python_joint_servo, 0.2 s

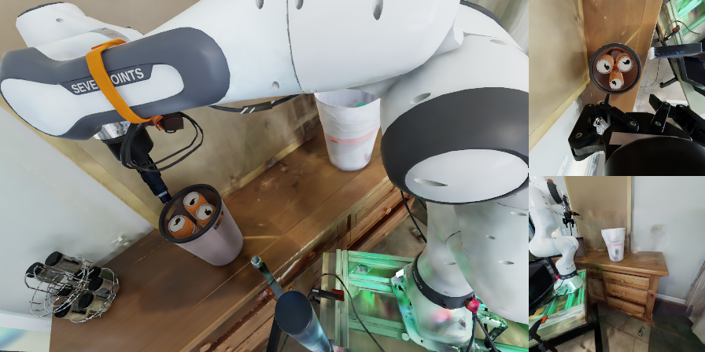R joints 102 11 -18 -81 12 96 -57, 634 -3 389, 9 15 -99, -78 62 2, 87. Camera 229 228 725, 34 -60 -73, -94 -21 -27
arm.servo_j([1.777, 0.193, -0.309, -1.415, 0.209, 1.675, -1.001])
arm.gripper.move(0.087)

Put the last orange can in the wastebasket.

arm.servo_j([1.780, 0.309, -0.317, -1.210, 0.132, 1.537, -0.914])
